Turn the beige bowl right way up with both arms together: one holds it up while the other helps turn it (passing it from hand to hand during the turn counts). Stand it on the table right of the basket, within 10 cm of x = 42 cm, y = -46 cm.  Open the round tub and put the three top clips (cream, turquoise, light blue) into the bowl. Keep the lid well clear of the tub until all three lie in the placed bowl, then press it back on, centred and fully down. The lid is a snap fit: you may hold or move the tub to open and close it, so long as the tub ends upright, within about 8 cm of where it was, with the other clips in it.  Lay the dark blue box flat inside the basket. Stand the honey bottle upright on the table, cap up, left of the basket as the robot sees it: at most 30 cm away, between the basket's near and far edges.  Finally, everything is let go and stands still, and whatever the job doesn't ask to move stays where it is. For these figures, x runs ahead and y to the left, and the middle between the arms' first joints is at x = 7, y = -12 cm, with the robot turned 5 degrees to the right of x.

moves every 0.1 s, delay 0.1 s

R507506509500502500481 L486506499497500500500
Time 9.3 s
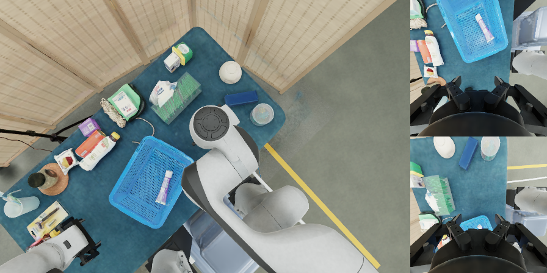C584 R499679268499600501561502421085e573595174 L401681189499600499563500422085e475596097

R514511517500505500481 L473513498494501500500
R527523534500510500481 L447525496489501499500
R539534548500513499500 L426536494484502499500
R547543558499515498500 L410545495481502497500
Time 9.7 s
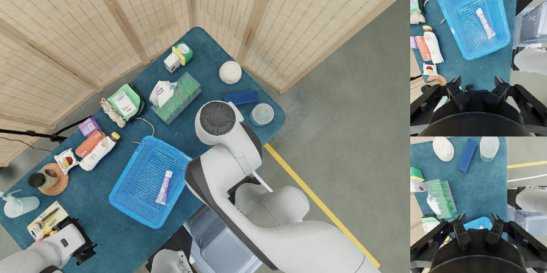C584 R504682274497600502555503416066e571594176 L392684187497600494563498422085e469593105

R550547562498516498500 L404550496479502496500
R550548563498516497500 L402552498478503496500
R550547563498515497500 L402551499478503496500
R549545564498515497500 L403550499478503497500
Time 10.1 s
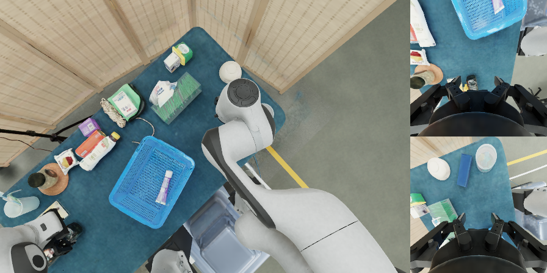C584 R518693289497600501540502408066e564590185 L370695185498598478562484423085e453588124

R548543565499514497500 L403548498479503497500
R547545564499514496500 L407548494479503497500
R546548562499514496500 L411547491479503497500
R541555555498510497500 L426553483482502497500
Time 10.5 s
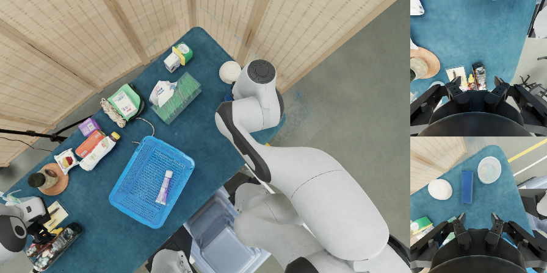C584 R534706308498600501522502402066e556588205 L340711184498591458560467427085e427595146

R535561549498505498500 L441558477486502498500
R524556537 L462554474491502498500
R516549528 L478547474495502499500
R507531518 L488528482497502499500
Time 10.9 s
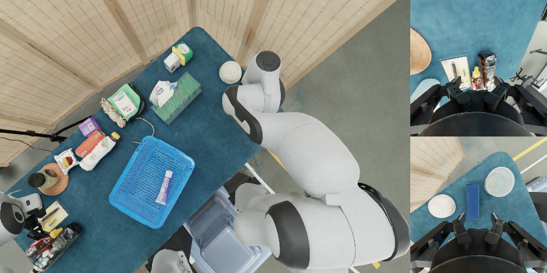C584 R543722319500600500517499401066e550590223 L327727178500586449559459431085e413605157

R502516511 L493512489
R500505507 L495502494
R499500505 L495499496499503500500
R499500503 L495499496
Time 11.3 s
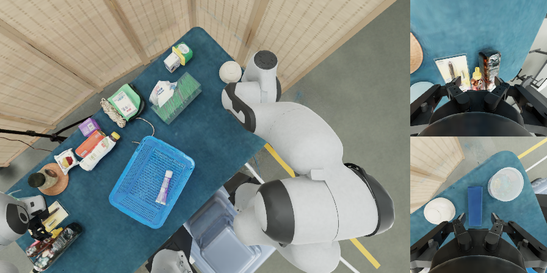C584 R544726322501600499517499401066e548592229 L326731176500586448559458431085e410607158

L496500497
L497500497
L498501498
L499501498
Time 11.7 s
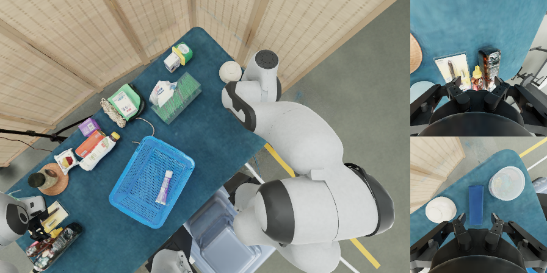C584 R544726322500600499517499402066e548592229 L325730176499585448557458430085e410607158

hold
hold
hold
hold
R501508502500501499500 L502508499500500500460
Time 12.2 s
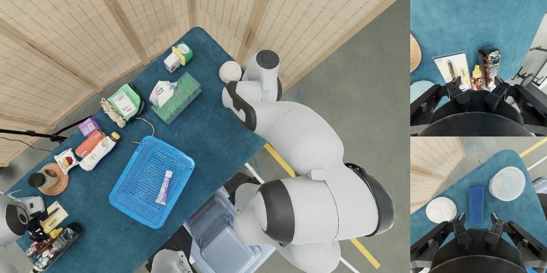C584 R544726322500600499517500402066e548592230 L325730175499585448557458430085e410607157

R503515505 L503516497500501500460
R504522507 L504522494500501500460
R504526509500502500500 L506527491499501500460
R504527509 L506526490499500500474
